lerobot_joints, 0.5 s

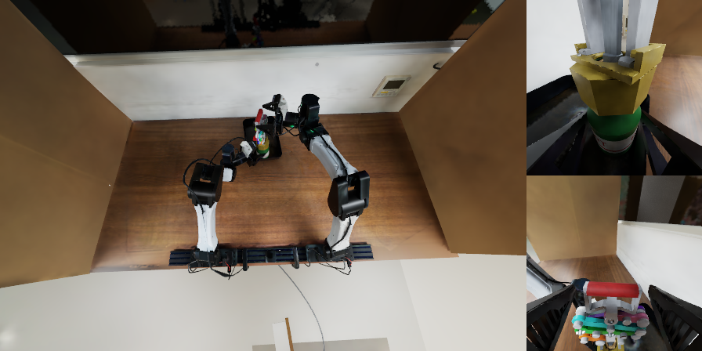R joints 13 118 98 8 -58 -10, 507 17 318, 31 94 -11, 95 -31 3, 96. L joints -10 135 67 53 49 14, 500 34 70, 49 -85 -18, -87 -50 -1, 66. Camera 28 26 910, 37 0 -93, -4 -100 -1
{"right_j1.pos": 13.2, "right_j2.pos": 118.1, "right_j3.pos": 98.4, "right_j4.pos": 7.9, "right_j5.pos": -58.4, "right_j6.pos": -10.2, "right_grip.pos": 100, "left_j1.pos": -9.9, "left_j2.pos": 135.4, "left_j3.pos": 66.9, "left_j4.pos": 52.8, "left_j5.pos": 49.3, "left_j6.pos": 14.0, "left_grip.pos": 68}

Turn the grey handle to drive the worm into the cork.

{"right_j1.pos": 15.0, "right_j2.pos": 120.1, "right_j3.pos": 100.4, "right_j4.pos": 7.6, "right_j5.pos": -55.9, "right_j6.pos": -8.7, "right_grip.pos": 100, "left_j1.pos": -9.9, "left_j2.pos": 135.4, "left_j3.pos": 66.9, "left_j4.pos": 52.8, "left_j5.pos": 49.3, "left_j6.pos": 14.0, "left_grip.pos": 26}
